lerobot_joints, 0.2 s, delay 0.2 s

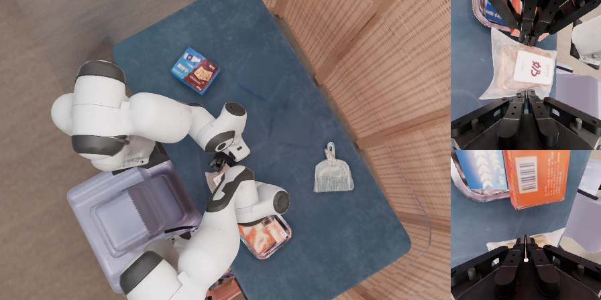R joints 0 -2 21 -155 33 134 30, 291 -70 93, -34 27 -90, -93 -20 29, 1. L joints -27 0 1 -155 -49 134 43, 272 18 89, -36 -43 -83, -86 -20 47, 2. Camera 272 -45 1383, 4 9 -99, 92 -39 0
{"right_j1.pos": 0.1, "right_j2.pos": -2.5, "right_j3.pos": 21.0, "right_j4.pos": -155.3, "right_j5.pos": 33.1, "right_j6.pos": 133.9, "right_j7.pos": 29.7, "right_grip.pos": 2, "left_j1.pos": -27.4, "left_j2.pos": -0.1, "left_j3.pos": 1.4, "left_j4.pos": -155.3, "left_j5.pos": -48.8, "left_j6.pos": 134.1, "left_j7.pos": 42.8, "left_grip.pos": 2}

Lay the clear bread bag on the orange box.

{"right_j1.pos": -1.4, "right_j2.pos": -5.1, "right_j3.pos": 19.3, "right_j4.pos": -156.0, "right_j5.pos": 31.5, "right_j6.pos": 130.9, "right_j7.pos": 28.5, "right_grip.pos": 0, "left_j1.pos": -28.8, "left_j2.pos": -0.6, "left_j3.pos": 0.0, "left_j4.pos": -153.5, "left_j5.pos": -49.1, "left_j6.pos": 133.5, "left_j7.pos": 39.4, "left_grip.pos": 0}
